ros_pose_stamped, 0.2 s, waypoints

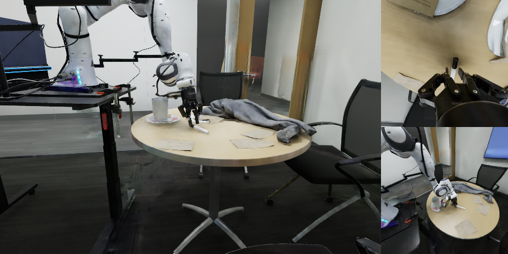R 588 -130 34, 19 -29 -94, 80 60 -2, 38. Camera 618 -1175 332, -4 95 -29, 100 4 0
pose: {position: {x: 0.5884, y: -0.1302, z: 0.0336}, orientation: {x: 0.441, y: 0.880, z: -0.088, w: 0.153}}
gripper: {position: 0.0375}

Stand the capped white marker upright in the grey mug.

pose: {position: {x: 0.5976, y: -0.1336, z: 0.0169}, orientation: {x: 0.445, y: 0.876, z: -0.086, w: 0.167}}
gripper: {position: 0.0379}
